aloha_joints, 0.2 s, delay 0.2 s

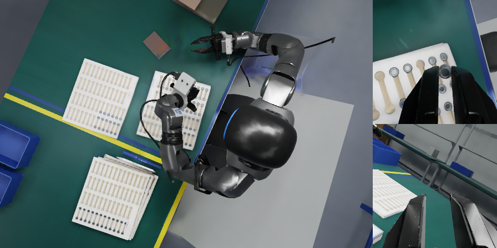R joints -3 -53 26 22 33 -70 14, 260 -198 158, 78 59 21, 46 -76 45, 17. L joints -67 22 -50 0 -20 61 -65, 201 -81 94, -37 -61 -70, -93 22 30, 8. Camera 175 62 1099, 1 -3 -100, -91 -41 0
[-1.163, 0.385, -0.867, 0.000, -0.352, 1.066, -1.130, 0.10, -0.054, -0.933, 0.458, 0.384, 0.578, -1.220, 0.252, 0.21]

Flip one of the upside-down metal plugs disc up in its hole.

[-1.284, 0.262, -1.096, 0.019, -0.206, 1.077, -1.052, 0.03, -0.047, -0.953, 0.420, 0.406, 0.607, -1.178, 0.232, 0.22]
